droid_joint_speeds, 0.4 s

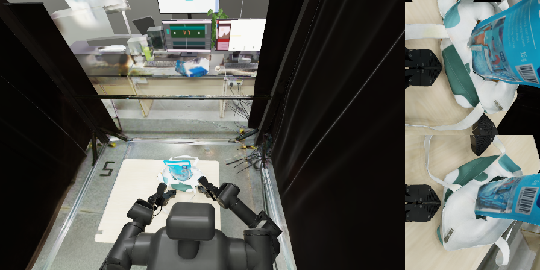R joints -17 -29 42 -115 -33 63 -1, 420 3 36, 39 47 -79, 77 -64 0, 0. L joints 20 25 -2 -132 5 61 -22, 380 186 38, 56 -32 -76, -50 -87 0, 0. Camera -52 -59 1244, 62 4 -78, 4 -100 -2

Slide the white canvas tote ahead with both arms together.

[0.11, -0.07, -0.30, -0.49, -0.27, 0.43, -0.15, 0.62, 0.19, 0.04, 0.25, -0.51, 0.08, 0.35, -0.09, 0.62]
